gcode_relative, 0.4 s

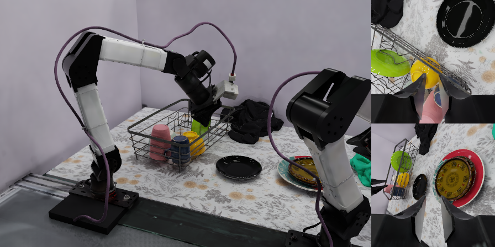R 253 -338 181, 83 49 -26, 15 -65 -75, 26. L 289 92 170, 49 -40 -77, -87 -32 -38, 22. Camera -684 -224 579, 86 35 -38, 37 -93 0

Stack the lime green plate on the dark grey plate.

T1 G91 G1 X0.0 Y0.0 Z0.0 A0.0 B0.0 C0.0 S26.1
T2 G91 G1 X32.0 Y26.5 Z18.3 A-6.7 B9.9 C11.2 S21.9
